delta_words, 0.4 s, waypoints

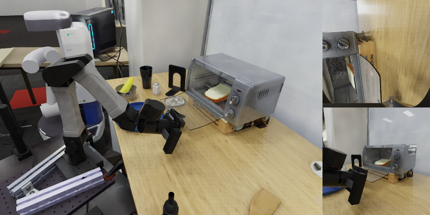R 76 484 681, 84 37 38, -35 93 -13, 59. Camera 562, 0 52 86, 100 0 0

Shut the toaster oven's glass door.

R down 10 away 4 tipnear 1 ccw 3 tipright 2 close 1
